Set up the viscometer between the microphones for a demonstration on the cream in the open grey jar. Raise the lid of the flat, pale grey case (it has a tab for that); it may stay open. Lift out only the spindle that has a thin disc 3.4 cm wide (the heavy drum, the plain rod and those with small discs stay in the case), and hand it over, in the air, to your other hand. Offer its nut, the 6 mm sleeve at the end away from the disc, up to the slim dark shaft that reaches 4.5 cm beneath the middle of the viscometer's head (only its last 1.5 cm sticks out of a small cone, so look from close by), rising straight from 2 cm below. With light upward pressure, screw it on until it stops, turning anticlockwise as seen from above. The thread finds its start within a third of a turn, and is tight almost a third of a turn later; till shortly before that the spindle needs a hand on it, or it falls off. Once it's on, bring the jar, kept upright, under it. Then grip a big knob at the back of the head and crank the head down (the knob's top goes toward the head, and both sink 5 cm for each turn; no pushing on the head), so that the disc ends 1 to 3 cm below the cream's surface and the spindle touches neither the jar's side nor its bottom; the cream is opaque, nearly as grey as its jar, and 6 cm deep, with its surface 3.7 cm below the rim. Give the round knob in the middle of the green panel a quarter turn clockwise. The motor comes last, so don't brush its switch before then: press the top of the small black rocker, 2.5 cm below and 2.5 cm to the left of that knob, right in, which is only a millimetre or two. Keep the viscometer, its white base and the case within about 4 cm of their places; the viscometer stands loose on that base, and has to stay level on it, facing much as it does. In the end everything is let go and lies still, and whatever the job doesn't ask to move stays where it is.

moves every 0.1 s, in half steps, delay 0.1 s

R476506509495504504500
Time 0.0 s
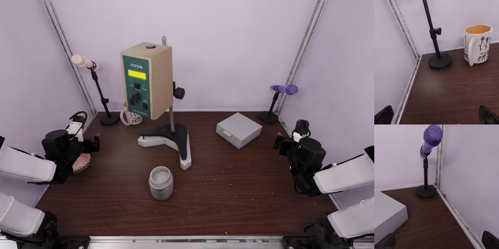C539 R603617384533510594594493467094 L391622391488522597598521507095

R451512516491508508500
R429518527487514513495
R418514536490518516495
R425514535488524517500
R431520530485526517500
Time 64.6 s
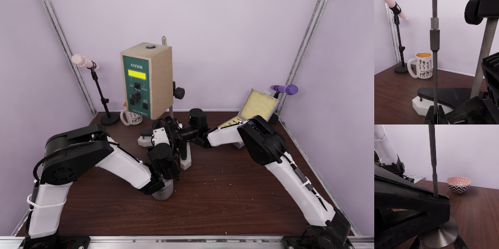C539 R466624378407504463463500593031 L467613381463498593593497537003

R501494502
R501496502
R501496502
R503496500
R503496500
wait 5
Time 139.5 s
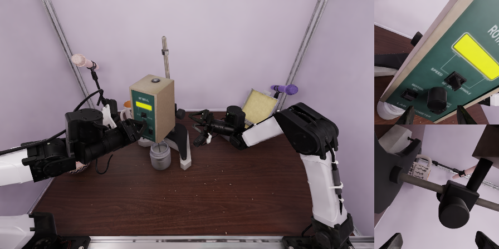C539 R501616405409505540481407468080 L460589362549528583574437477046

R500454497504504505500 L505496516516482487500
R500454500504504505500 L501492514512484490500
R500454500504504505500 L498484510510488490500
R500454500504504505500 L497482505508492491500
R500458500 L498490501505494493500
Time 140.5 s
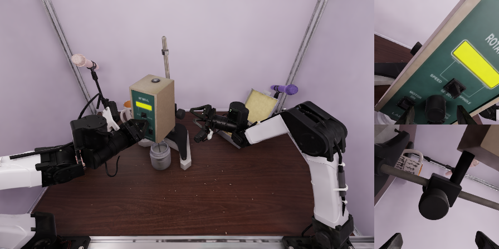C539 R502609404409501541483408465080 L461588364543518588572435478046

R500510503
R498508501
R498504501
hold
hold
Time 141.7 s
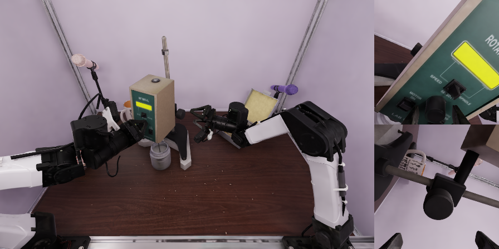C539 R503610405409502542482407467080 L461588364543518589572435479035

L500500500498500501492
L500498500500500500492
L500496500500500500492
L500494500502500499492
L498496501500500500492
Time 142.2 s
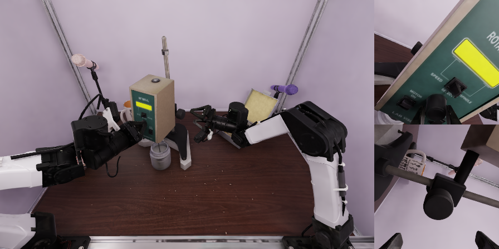C539 R502610405409503542482407467080 L461589364543519588573435479022

L498496501500500500495
L500496500500500500495
L500496500500500500506
hold
hold
hold
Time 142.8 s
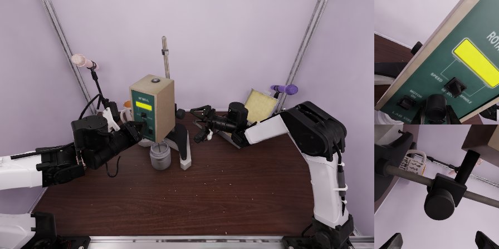C539 R502610405409503542482407467080 L461589364543519588573435479022

hold
hold
hold
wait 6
L500498500513506523500
L500496500526510548500
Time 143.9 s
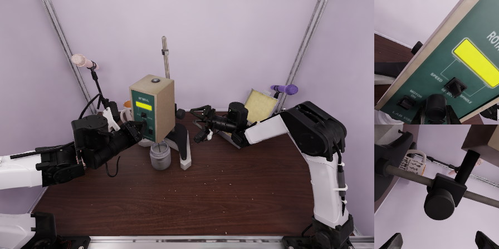C539 R502610405409503542482407467080 L461589364543519588573436479022

L502498499542518584500
L502496499555522610500
L502496499563526629500
L503496497569530639500
L503496497572530643500
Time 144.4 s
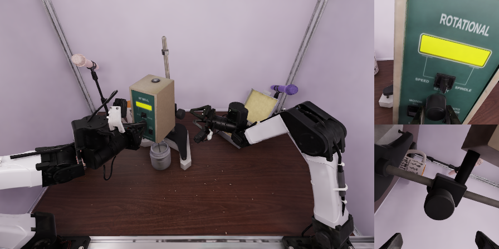C539 R502610405409503542482407467080 L460589364541519589591486461022

L503496497572530643500
L506496498562528625500
L506496498553524606500
L506498498539520579500
L507498497528516557500
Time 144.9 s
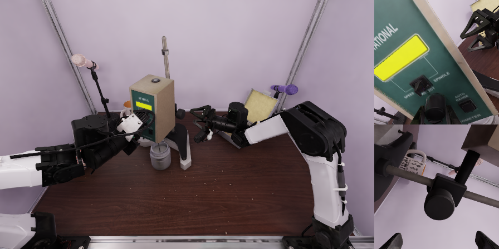C539 R502610405409503542482407467080 L460588364540519590566562458022

L507498497518512535514
L507500497511510520512
L507500497506508511509
L507500497504506505500
L507500497503506503500
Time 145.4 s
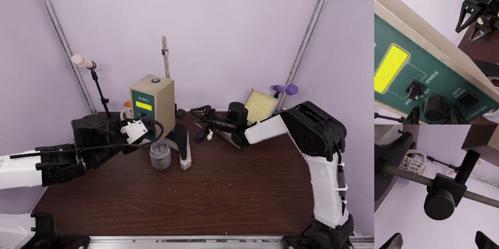C539 R502610405409503542482407467080 L460588364540519590551577461035

L505500496
L501498489494510505500
L496498480488514507500
L487496474475516505500
L479498471469516500500
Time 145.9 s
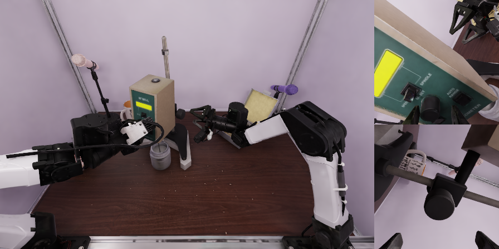C539 R502610405409503542482407467080 L461588363545522587546578457035

L478512482463504486495
L481530489460496476495
L485540497458488467492
L483534504460482460492
L482526507462478456492
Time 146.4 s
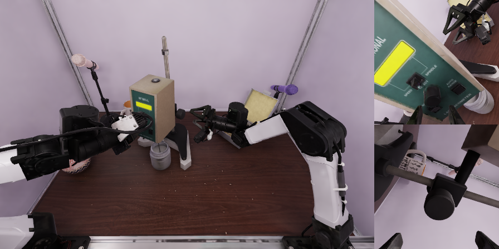C539 R502610405409503542482407467080 L458587360549532581552564443026

L482524507462476453492
L482524507464476452492
L481526508463476451492
L481528508463476451493
L481532508461476452495
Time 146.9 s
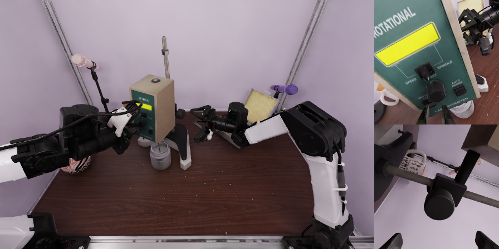C539 R502610405409503542482407467080 L457588361549534581572537441012

L479534506462476453495
L479538506462476453495
L485538510474476465500
L492534512486476473500
L498528517496476480500
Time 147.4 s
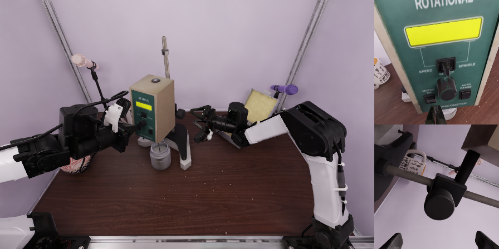C539 R502610405409503542482407467080 L455591362548536580584507447000

L499522518501476486500
L498518517502482490500
L493512513502486493500
L490512510501488494500
L491516508500490497500
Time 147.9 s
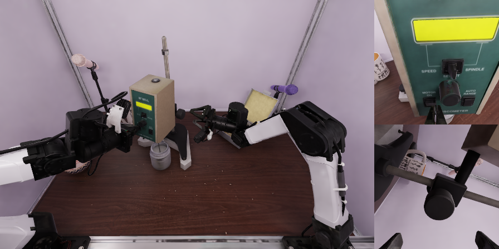C539 R502610405409503542482407467080 L456592364544532584588501453000

L491518505499490498500
L493518503499492498500
L497510503
L498504501
hold
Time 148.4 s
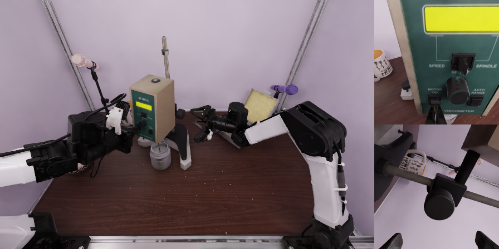C539 R502610405409503542482407467080 L454594365541532586590500457000

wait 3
L501502502
L503502503
L504502505
L505502506
L505500506
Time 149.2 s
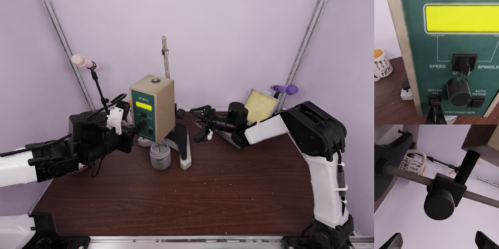C539 R502610405409503542482407467080 L455594365540532586590500457000

L505496506
L507494505
L507494505
L505492503
L504490505
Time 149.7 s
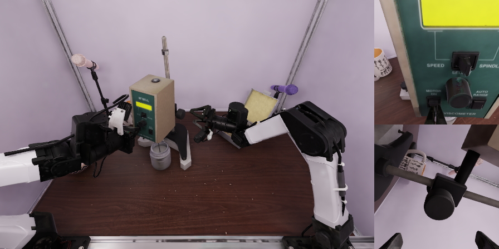C539 R502610405409503542482407467080 L455595366540533586590500457000

L504490505
L504490505
L505490506
L505490506
L503490507
L500500500500500500500
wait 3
L499496498
L496490495502502499500
L497486497
L497482497
L497482497
L497482497
L497482497
L497482497
L497484497
L496486498
L494496499
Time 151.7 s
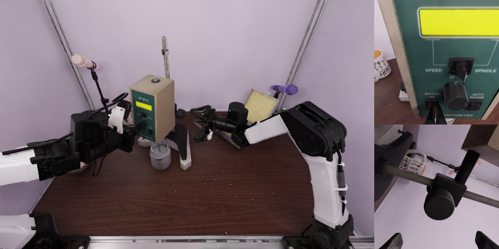C539 R502610405409503542482407467080 L456593366541532585590500457000

L496506501
L497510500
L498508501
L500508500
L500506500
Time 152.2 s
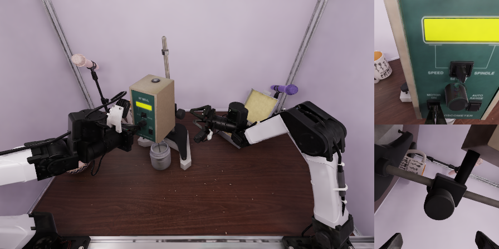C539 R502610405409503542482407467080 L455592366541532585590500457000

L500504500
L500504500
L500504500
L500504500
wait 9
L501504502
L501504502
L503504503
L501502504
L501500504
L501498504
L501498504
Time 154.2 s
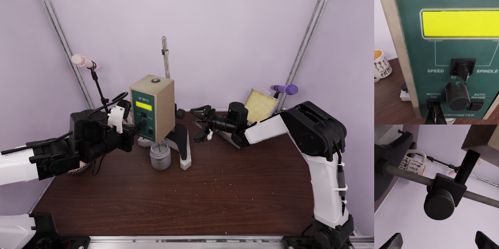C539 R502610405409503542482407467080 L455594366541533585590500457000

L504498505
L504496505
L504494505
L504494505
L505494506
L505494506
L505494509
L505494509
L505494509
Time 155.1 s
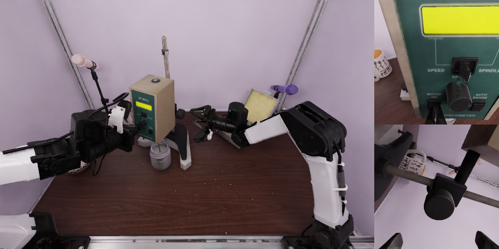C539 R502610405409503542482407467080 L455594366541533585590501457000

L505494509
L505496509
L505496509
L500500500
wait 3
L496498495500500500500
L495496491
L492496483495508504500
L490494478491512505500
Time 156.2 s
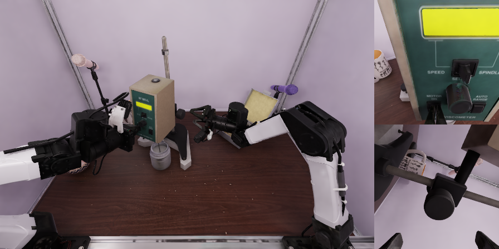C539 R502610405409502542482407467080 L455594367541533585590500456000

L486492473489518506500
L490484475493514503500
L494480474493518503500
L496482473491520505500
L493484472489522506500
